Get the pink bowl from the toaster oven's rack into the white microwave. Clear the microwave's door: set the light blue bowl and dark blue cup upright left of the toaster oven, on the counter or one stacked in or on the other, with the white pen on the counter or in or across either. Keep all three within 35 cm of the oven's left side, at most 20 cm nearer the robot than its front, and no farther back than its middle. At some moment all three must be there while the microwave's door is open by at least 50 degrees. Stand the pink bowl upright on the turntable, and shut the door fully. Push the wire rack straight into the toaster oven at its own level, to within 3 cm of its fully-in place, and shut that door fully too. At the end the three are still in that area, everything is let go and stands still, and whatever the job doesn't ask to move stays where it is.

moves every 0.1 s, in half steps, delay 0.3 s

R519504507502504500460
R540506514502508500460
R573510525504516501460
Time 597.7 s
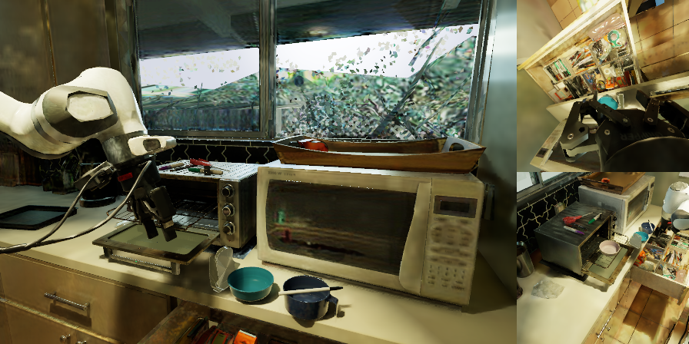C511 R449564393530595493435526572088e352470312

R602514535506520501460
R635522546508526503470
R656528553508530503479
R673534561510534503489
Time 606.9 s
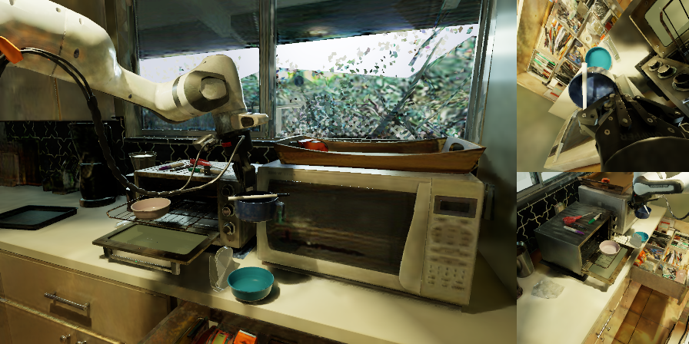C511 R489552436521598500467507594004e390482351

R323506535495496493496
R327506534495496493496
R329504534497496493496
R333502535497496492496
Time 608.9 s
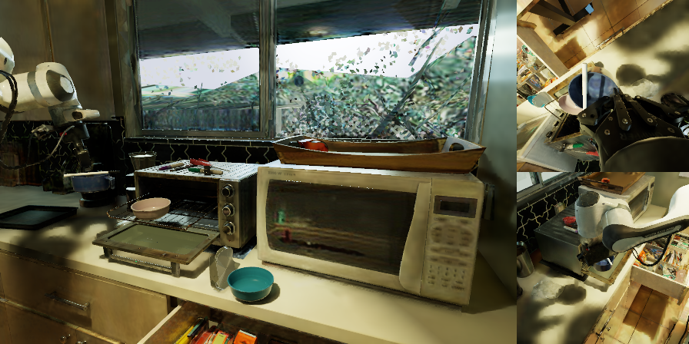C511 R358549487521598503442510581004e362483366

R467608590503498494496
R477636588503496494496
R492660584503496494496
R502672581505496495496
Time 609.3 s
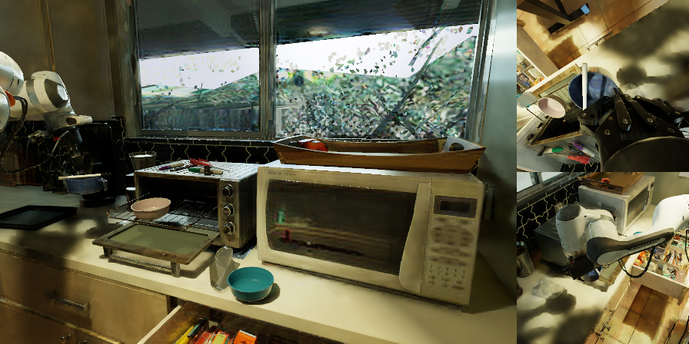C511 R346555498520598503438510578004e359494379

R510666568507494493496
R514652559507494493496
R508620540507496493496
R504592527507498493496
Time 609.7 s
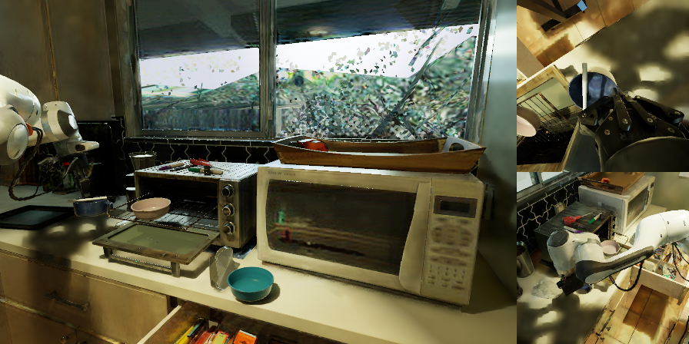C511 R345579508519598502436511576004e358506388

R501558518507498493496
R500538512507498491496
R499526510507500491496
R499520506505500491496
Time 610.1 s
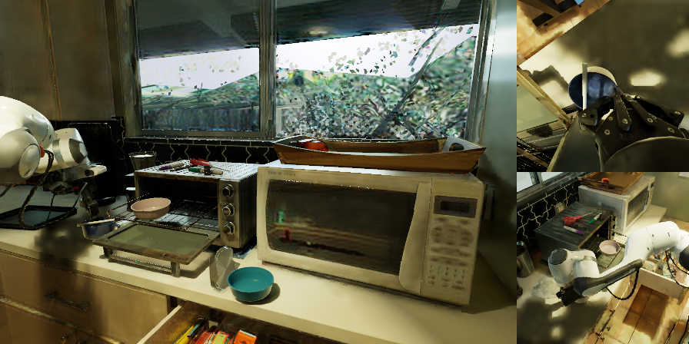C511 R346599512519598503435510575004e359515393

R501516506505500491496
R501512506505500491496
R501508506505500491496
R501506506507500491496
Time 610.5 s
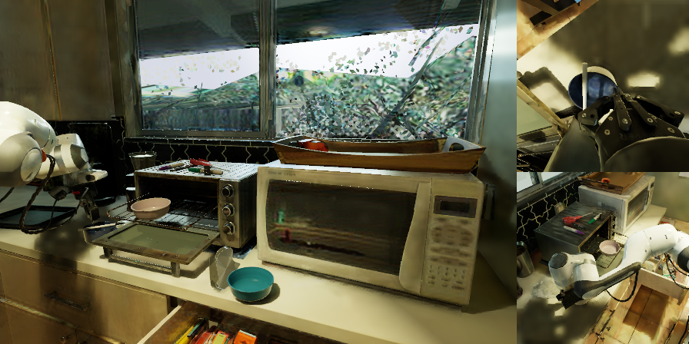C511 R346602513519598503434510575004e359517394

R501506506507500491496
R501506506505502491496
R500506502505502493496
R500504500503502494496
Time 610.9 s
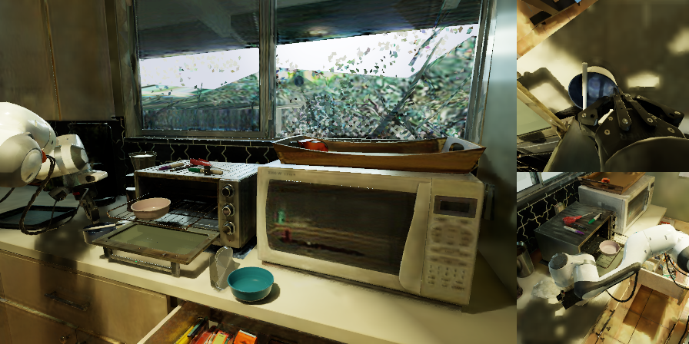C511 R346603513519598504434510574004e359517394

hold
R503502496
R503502496
R503502496
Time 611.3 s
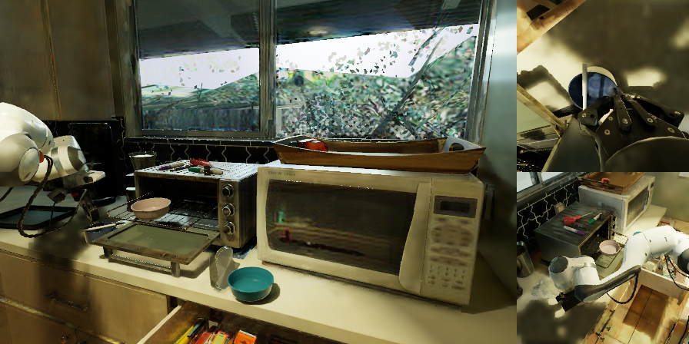C511 R346603514522597506434511575004e357517394

R503502496500500500529
R503502496500500500529
R503502496500500502528
R500496498500500502518
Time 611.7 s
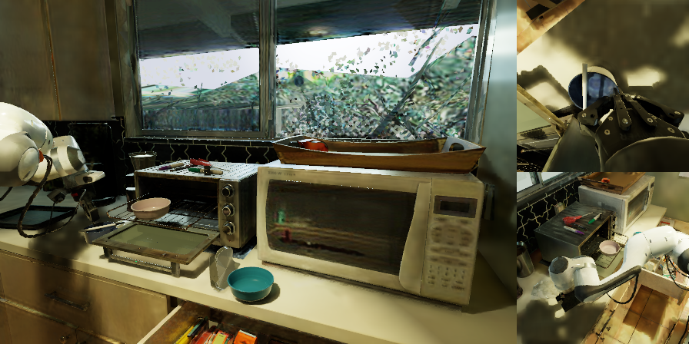C511 R346603514523597506435511575004e357517394

R500492500500500502509
R498490500
R498492498
R496496497
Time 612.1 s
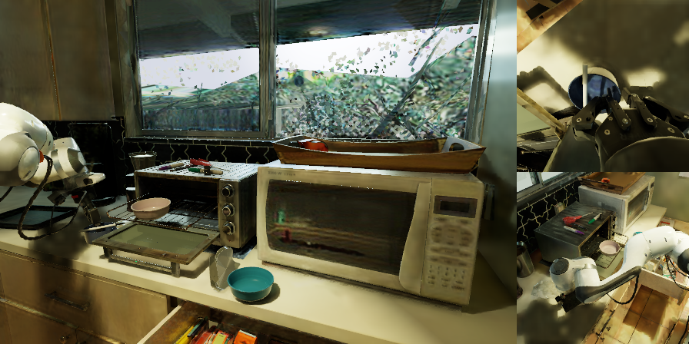C511 R346605513523597506435511575033e357517394

R497500495
R497502495
R497502495
hold
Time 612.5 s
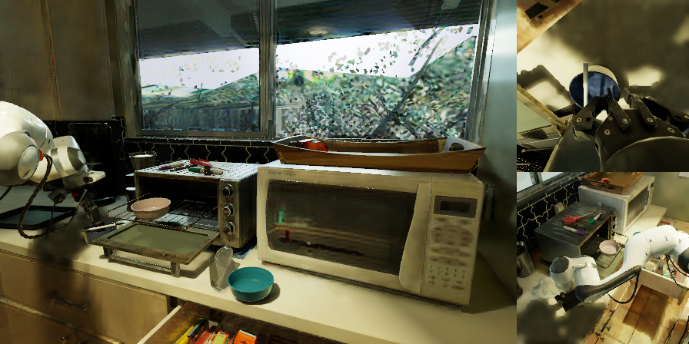C511 R347603514523597507435510575033e357516394

R493472495
R487442490
R487402476
R490372460500500502500
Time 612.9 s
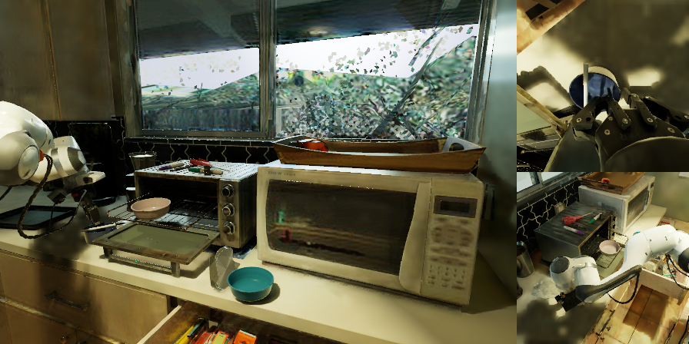C511 R346603514522597506435510575033e358515394

R502352432502500502500
R515342407501498504500
R541346385501498504500
R559352371503498505500
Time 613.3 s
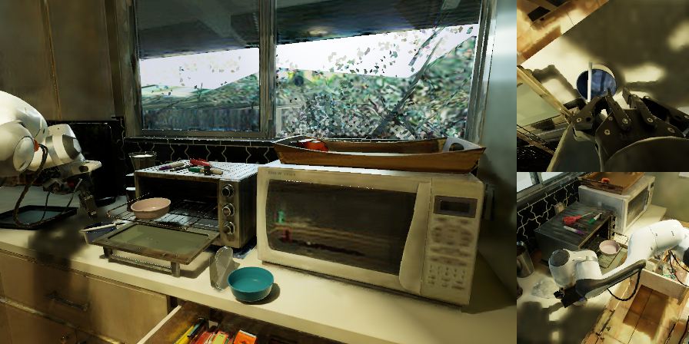C511 R344590512522597508435508576033e358509390

R584376363
R603398361505498505500
R626430369507496505500
R641456375509496505500
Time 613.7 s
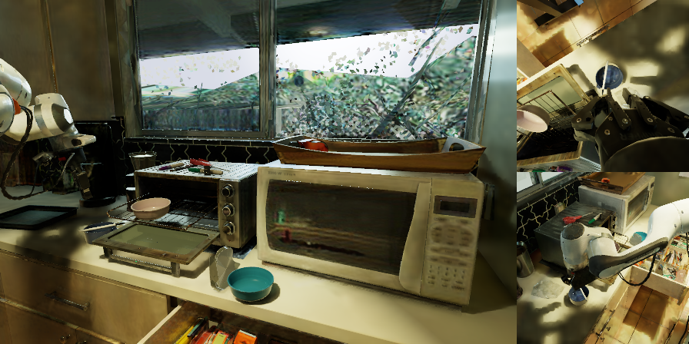C511 R349566499519598510436505576033e361491375

R654480383509496505500
R659494390509496505500
R660500396511496506500
R657498403512496504500
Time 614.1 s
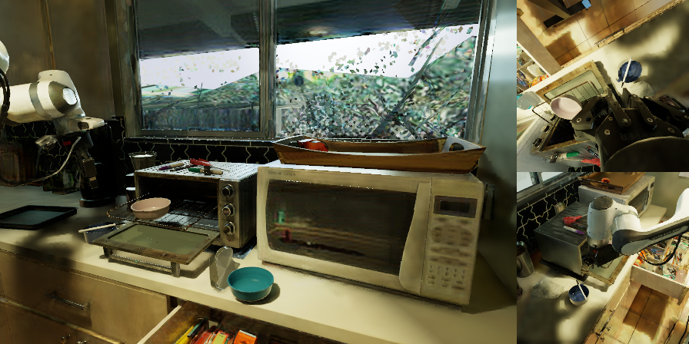C511 R367555480516598511436502577033e364477354

R653494407512494504500
R648490410514494504500
R648488414514494504500
R649486416514494504500
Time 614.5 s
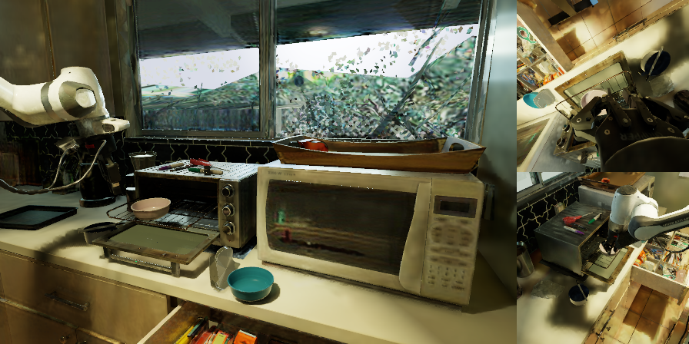C511 R393556464513598513437498577033e363471338

R651490421514494504500
R652494425514494504500
R656504429512494504500
R657510434512494504500
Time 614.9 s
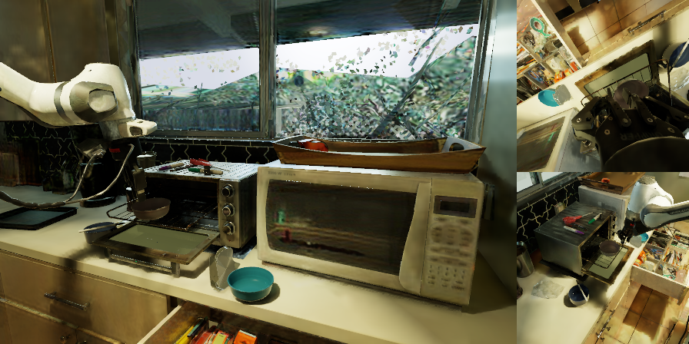C511 R417556448511598516437494577033e363470329

R658520438512492502500
R662528442512492502500
R667540447510494501500
R671548452510494501500
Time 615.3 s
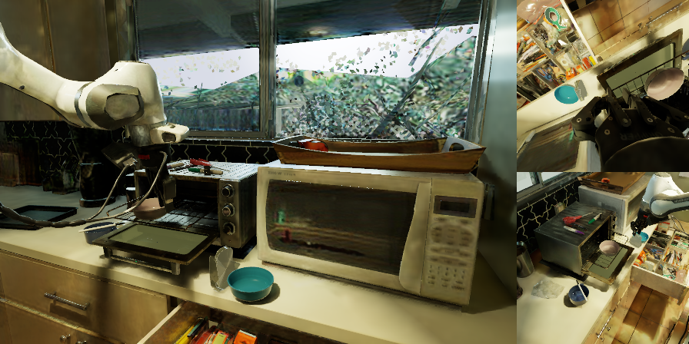C511 R441559432507598520438488577033e365470326

R676554457508494501500
R681558461508494499500
R680564467508494499500
R676568471506494499500
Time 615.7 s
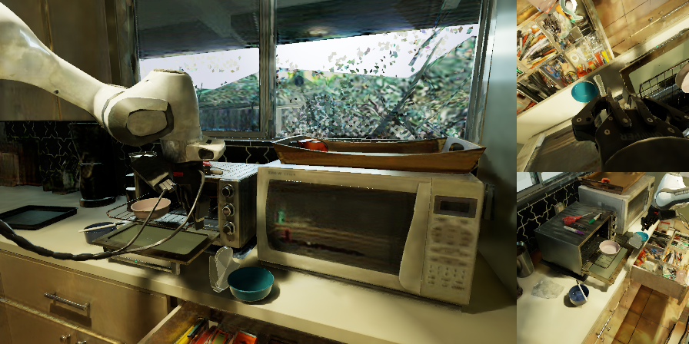C511 R462566418503597525438483576033e371470328

R658564482505494497500
R639558492505492497500
R606540505503492496500
R581522516501492496500
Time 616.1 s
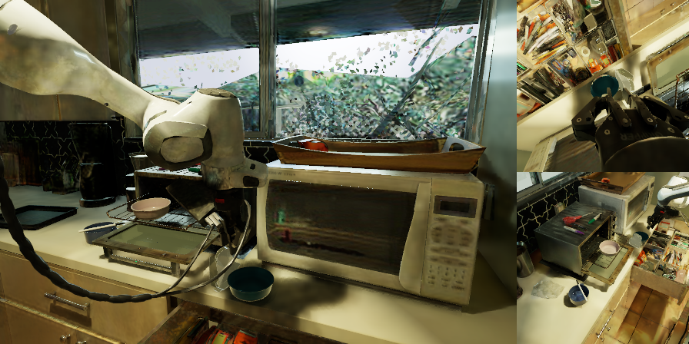C511 R483576407501596529439478576033e382474335

R558506520501492496500
R543496524501492496500
R533492523503492496500
R527492520502494498500
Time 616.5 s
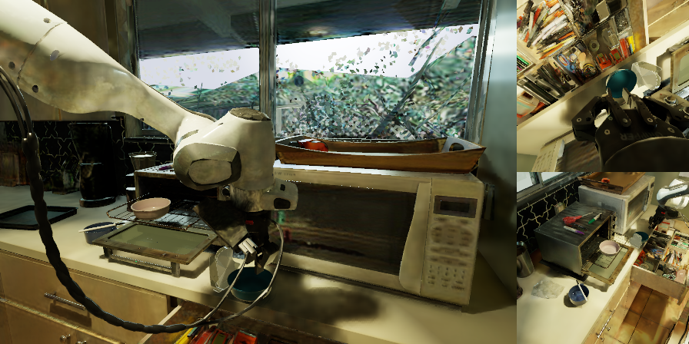C511 R495584404501596530439477576033e391478341

R526494518500494498500
R526494518500494498500
R526494518500494498500
R526494516500494498500
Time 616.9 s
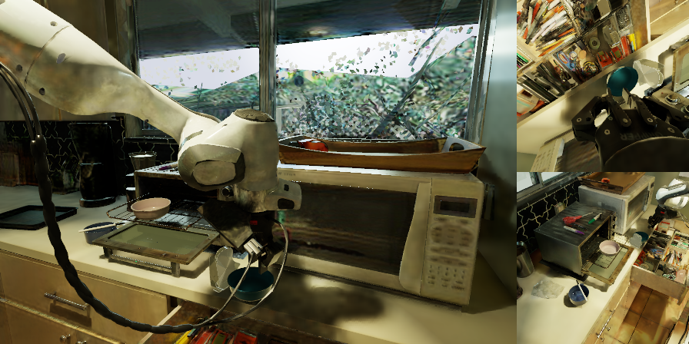C511 R497584404501595530439477575033e393479342

R522494513
R515496508
R508496503
hold
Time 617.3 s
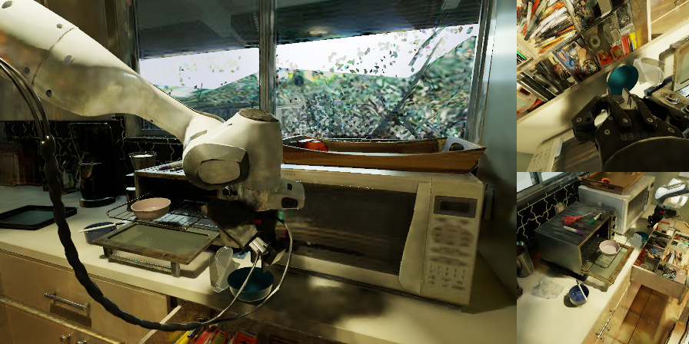C511 R499583406500595530437477574033e394480343

R496496499
R496498499
R494498499
R494498499
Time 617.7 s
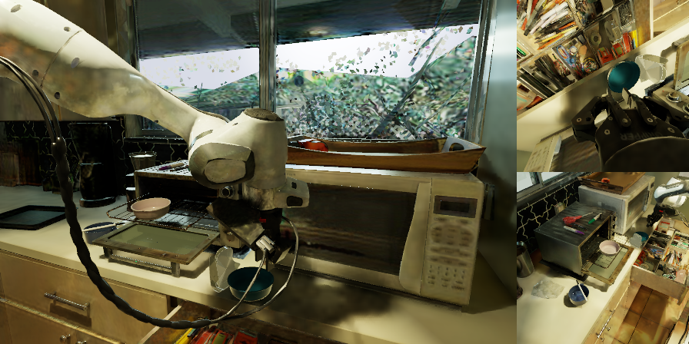C511 R501583407501595530436477573033e395481344

R494498499
R494498499
R494498499
R494498499
R494498499
R494498499
R494498499
R494498499
R496500499
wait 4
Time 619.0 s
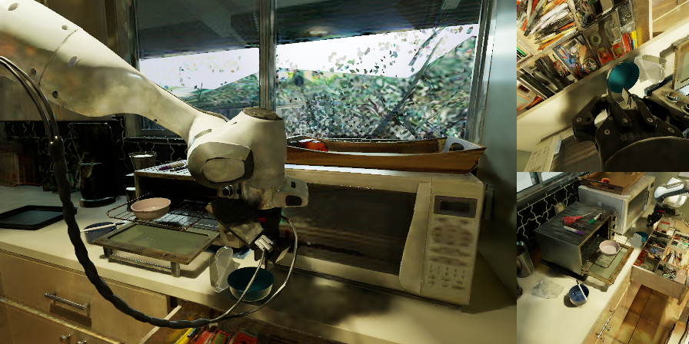C511 R500583407501595530436477573033e395481344

hold
R501528504
R501556506
R504590513
R510618516
R514614516
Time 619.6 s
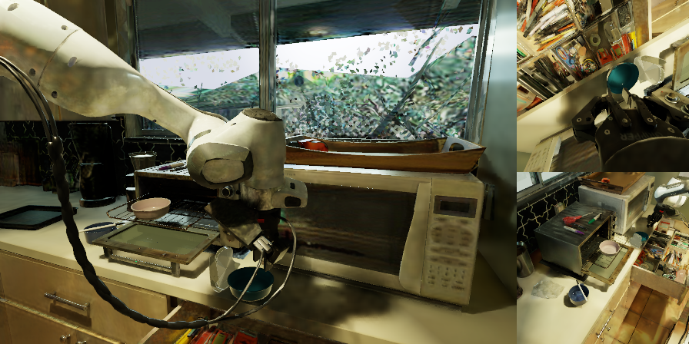C511 R499584407500595530436477574033e395481344

R516600514
R519568511
R521542507
R520522505
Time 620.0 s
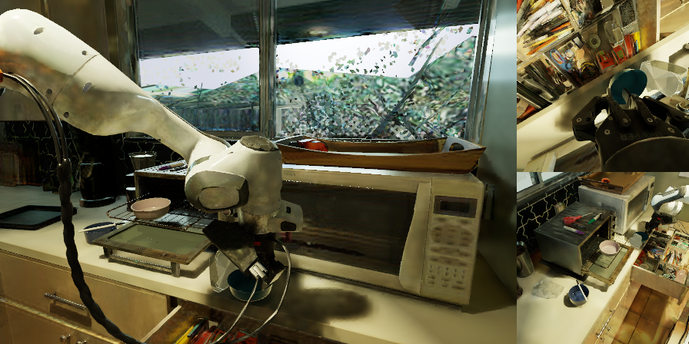C511 R497598408499595530437476574033e398484347

R520510505
R520508505
R520508505
R520508505
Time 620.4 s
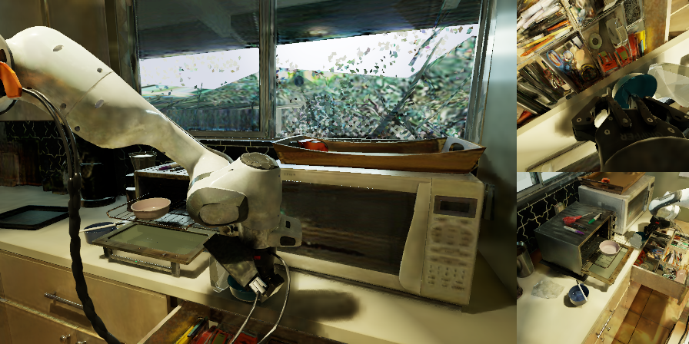C511 R497604409499596530437477574033e400486349

R520508505
R518508503
R514508502
R510506501
R506502503
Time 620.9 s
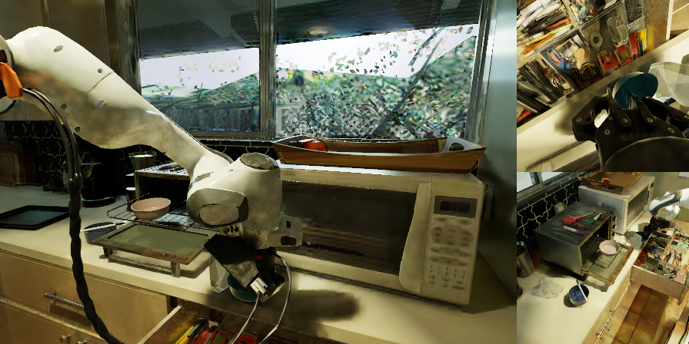C511 R498604409500595530436477574033e401486350

R504500503
hold
hold
hold
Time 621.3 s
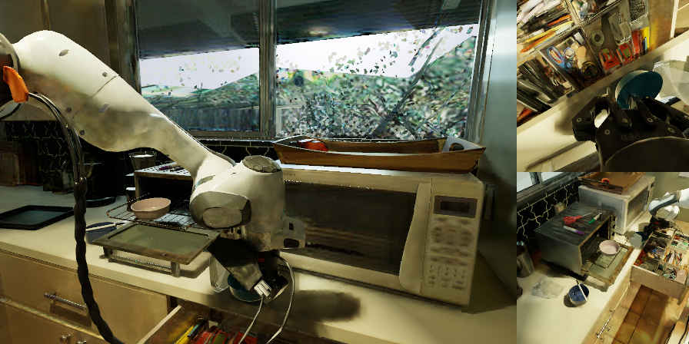C511 R500605409501595530436477574033e402487350

hold
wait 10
R496500499500500500467
R496500499500500500467
R496500499500500500469
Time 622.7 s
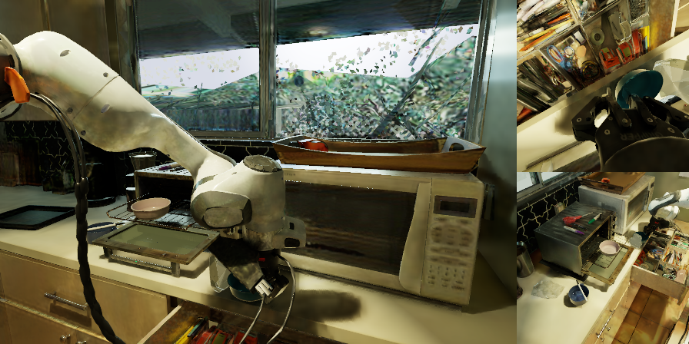C511 R500605409501595530436477573033e402487350

R496500499500500500479
R496500499500500500489
hold
hold
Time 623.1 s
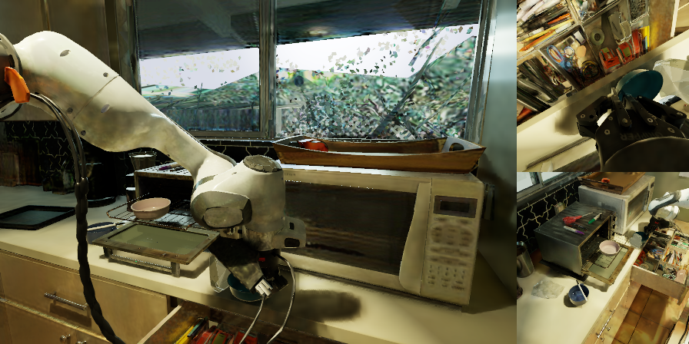C511 R500605409501595530436477574008e402487350

hold
R496500497
R496500497
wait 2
R500480498
R504460499
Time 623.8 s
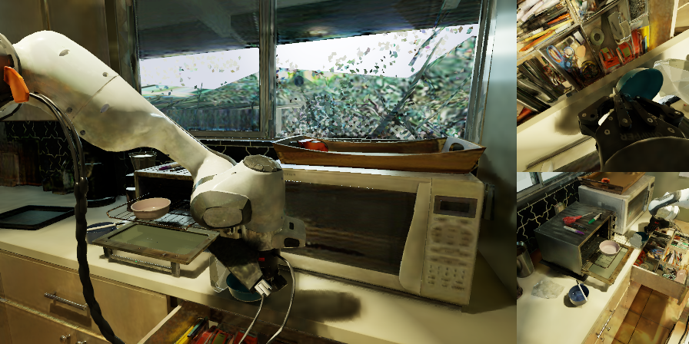C511 R500605409501595530436477574004e402487350

R507434497
R507412493
R509406491
R513406492
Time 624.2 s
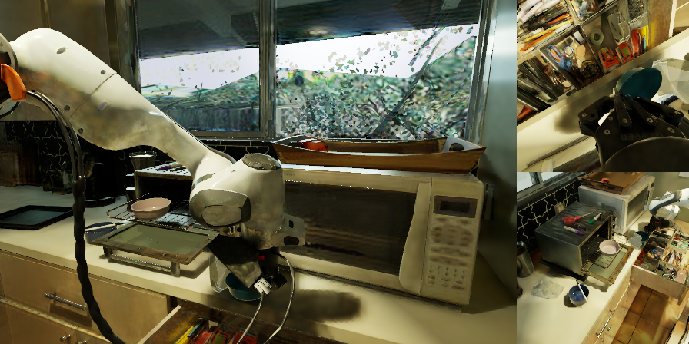C511 R500603410501595531436477573003e401486349

R513428494
R513448496
R511472495496504501497
R510484497496504501497
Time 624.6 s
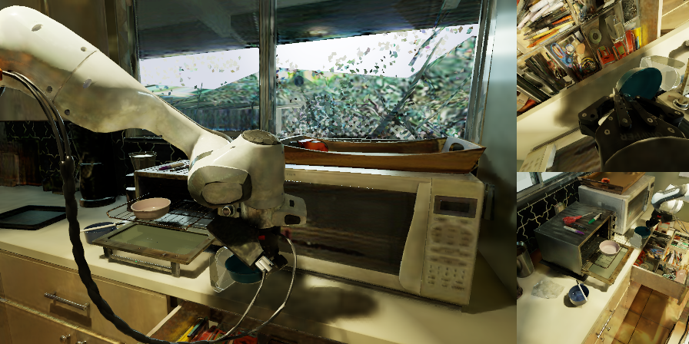C511 R500591409501595532435476572003e398483346

R510490497496504501497
R510492497496502501497
R510492497496502501497
R510492497
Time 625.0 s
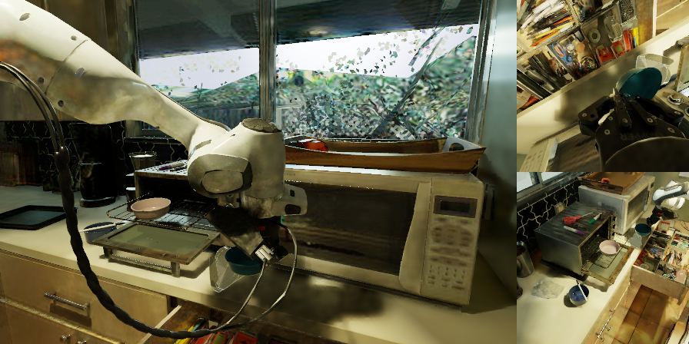C511 R500587409501595532435476572003e396482345

R510494499
R508498501
R506502501
R504506503
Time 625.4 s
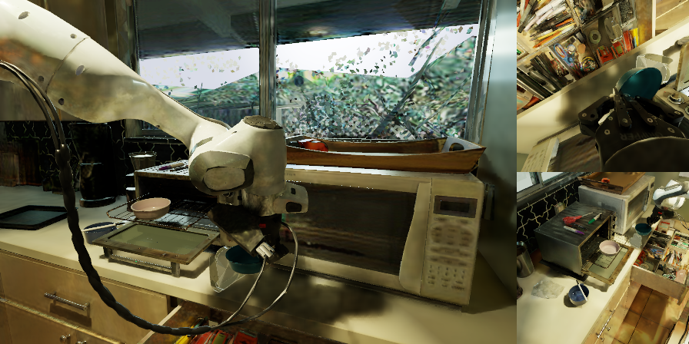C511 R501586408501595531436477573003e396482345

R504508503
R502506502
hold
hold
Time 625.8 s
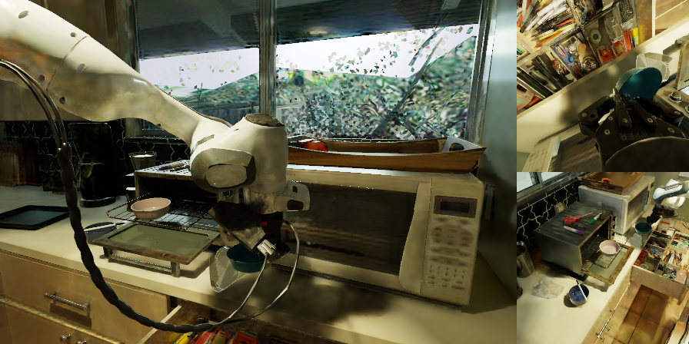C511 R501585408501595531436477573003e397482345

hold
hold
hold
hold
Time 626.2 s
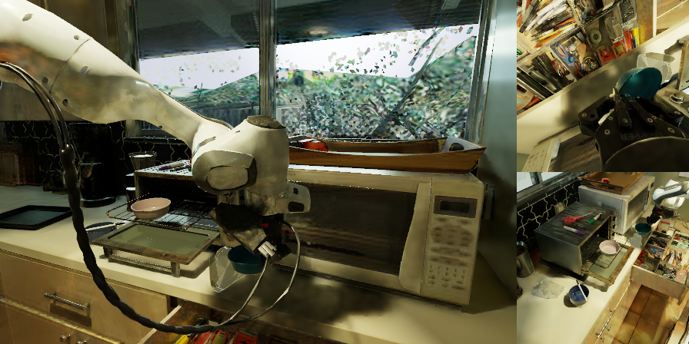C511 R502586408501595530436477573003e397482345

R495474503
R493448505500502500497
R480412509
R468382514
R442360522500504500497
R421348529
R391364539500506502497
R370384544
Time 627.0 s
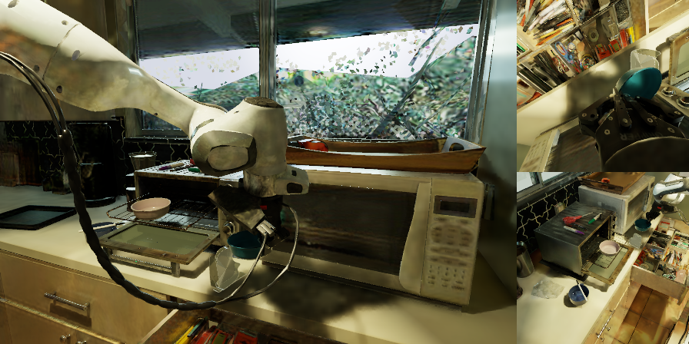C511 R501575411502595530436478574003e394480344

R345422550502506502497
R325452554
R311482552
R309498551500504500497
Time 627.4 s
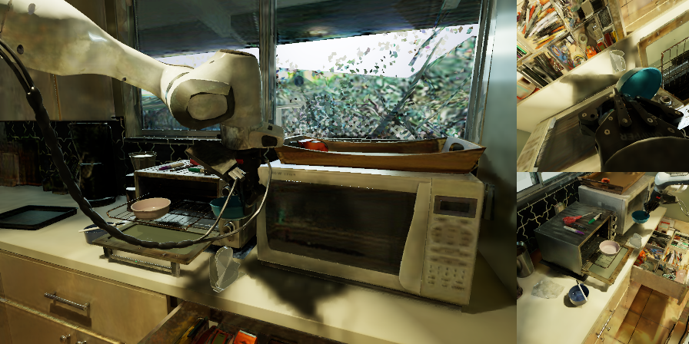C511 R488554419502595530438478575003e384475338

R311506550501506496497
R315508548503506496497
R317508548503506494497
R321506547503506494497
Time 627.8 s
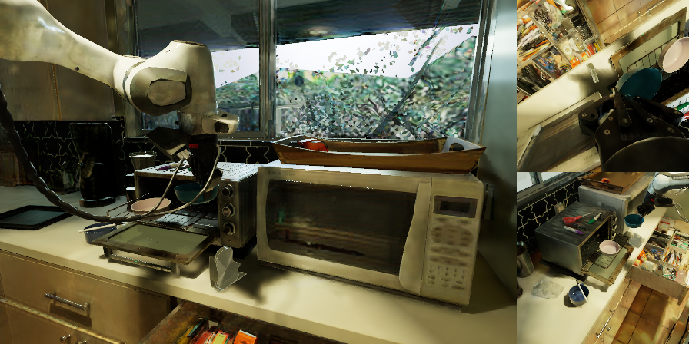C511 R462550430500596529440477576003e373471331

R326504546503506494497
R327502548503506496497
R331502548505504497497
R333502551505504497497
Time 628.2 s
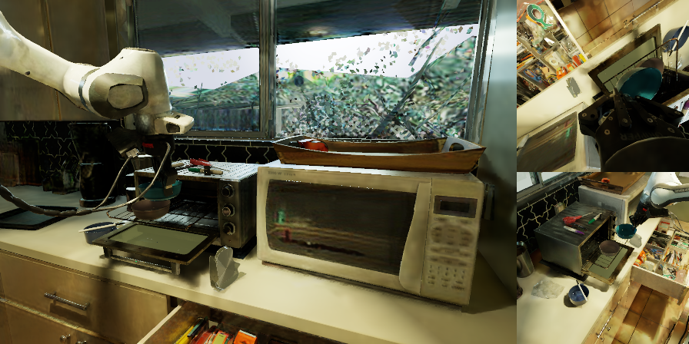C511 R434550441501596529441478578003e364469326

R335504551503506494497
R337504553503506494497
R338504558503506496497
R338502560505506497497
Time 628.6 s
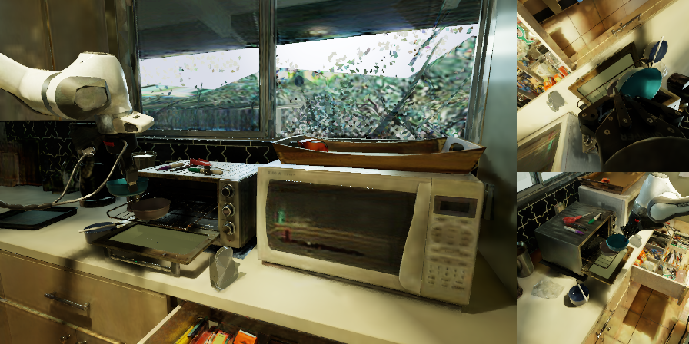C511 R407550451502596529442477579003e358469323

R341502564504506499497
R342502572502504498497
R341504578502504500497
R340506584
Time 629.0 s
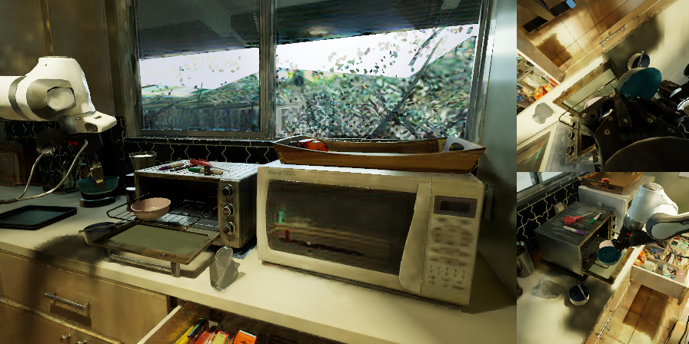C511 R381550459504596529444478580003e355469324

R340516584502504502497
R342522584500506502497
R357548578499506504497
R370572574497504504497
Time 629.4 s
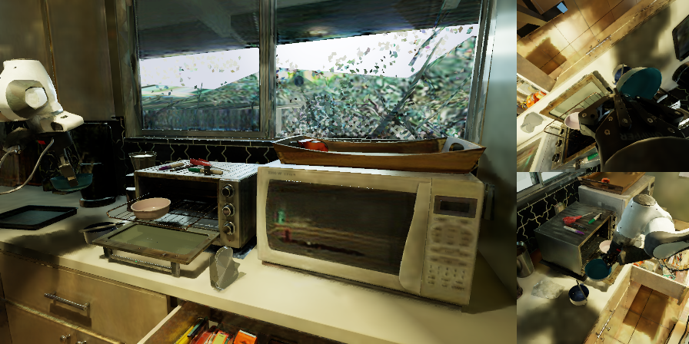C511 R356550468506595530445478581003e355470330

R394608566497504506497
R406632563497504506497
R423658556499504506497
R434674551501502506497
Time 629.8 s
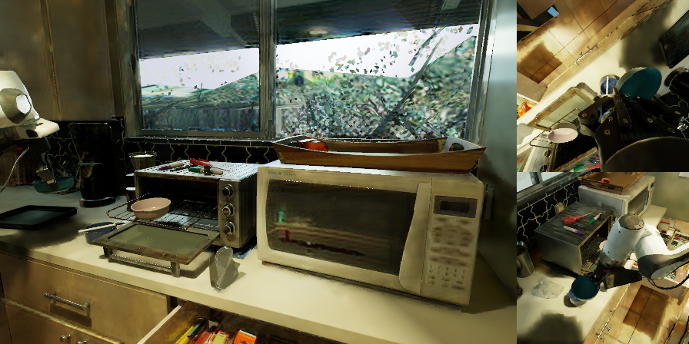C511 R334556478508595530447478582003e357473343

R452672540501502506497
R465662531501502506497
R478628523
R483598518
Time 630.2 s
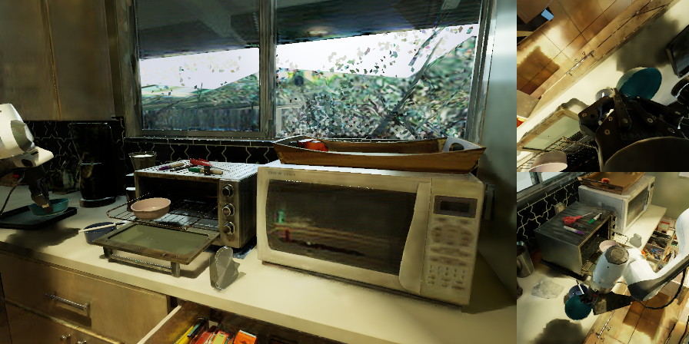C511 R324579484508595529449479583003e361479360

R488562514
R488540510
R489522508
R489516506
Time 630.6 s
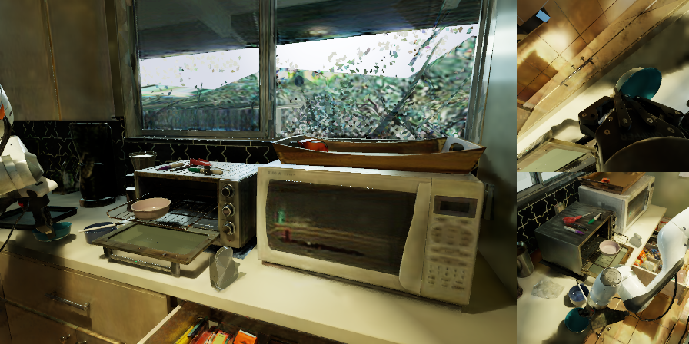C511 R322601486508596528450479584003e362487371

R489510505
R490508503
R490508501
R490508501
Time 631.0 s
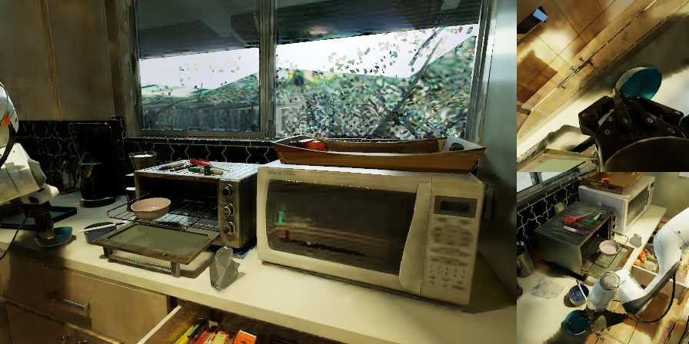C511 R322604487507596529450479584003e362489373

R490508501
R490508501
R490508499
R494508497
R496506497
